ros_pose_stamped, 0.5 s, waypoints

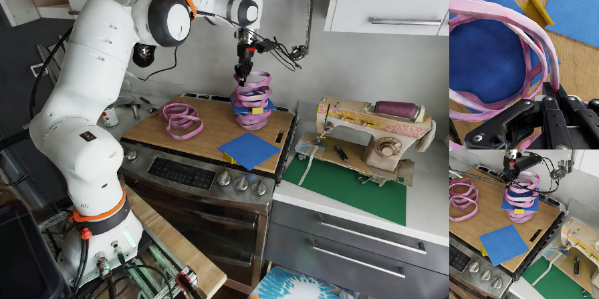R 700 101 286, -9 2 -100, -98 -20 9, 6. Camera -78 -518 646, 59 56 -59, 68 -73 -2
pose: {position: {x: 0.7003, y: 0.1015, z: 0.2856}, orientation: {x: 0.773, y: -0.632, z: -0.041, w: 0.024}}
gripper: {position: 0.0063}

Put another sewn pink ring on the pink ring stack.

pose: {position: {x: 0.6996, y: 0.1104, z: 0.2565}, orientation: {x: 0.764, y: -0.644, z: -0.036, w: 0.015}}
gripper: {position: 0.0000}
